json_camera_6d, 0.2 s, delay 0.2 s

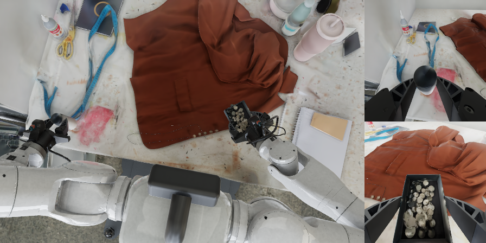R 221 -4 1000, -32 -50 80, 89 -45 8, 84. L -430 -3 950, 10 -57 82, 99 13 -4, 44. Camera 1072, 0 -16 -99
{"right": {"position": [0.221, -0.004, 1.000], "rotation": [-0.327, -0.739, -0.589, 0.888, -0.454, 0.077], "gripper": 0.084}, "left": {"position": [-0.430, -0.003, 0.950], "rotation": [0.082, -0.815, -0.574, 0.991, 0.126, -0.037], "gripper": 0.044}}

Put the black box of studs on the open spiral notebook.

{"right": {"position": [0.341, 0.038, 0.993], "rotation": [-0.341, -0.734, -0.587, 0.878, -0.472, 0.080], "gripper": 0.081}, "left": {"position": [-0.370, -0.010, 0.953], "rotation": [0.424, -0.678, -0.601, 0.806, 0.585, -0.092], "gripper": 0.040}}
